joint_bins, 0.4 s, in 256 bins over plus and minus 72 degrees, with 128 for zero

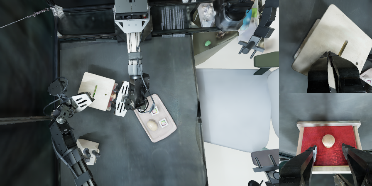R joints -1 24 7 -32 75 -58, 119 -83 74, 50 -21 -84, 33 94 -4, 45. L joints 31 38 -27 -28 57 19, 233 -94 124, -15 -54 -83, -90 -27 34, 0. Camera -1 -1 810, -1 -12 -99, -100 7 0

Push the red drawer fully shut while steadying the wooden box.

134 127 115 132 143 126 164 130 122 126 129 136 127 0
